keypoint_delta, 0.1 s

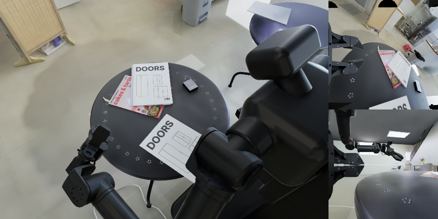R 219 915 433, -92 0 -40, 0 100 0, 2. L -260 856 487, -4 58 81, 79 52 -33, 31. Camera 981, 0 82 57, 100 0 0

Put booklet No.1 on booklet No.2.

R493491515498502507497493507 L523505499499500501493488505
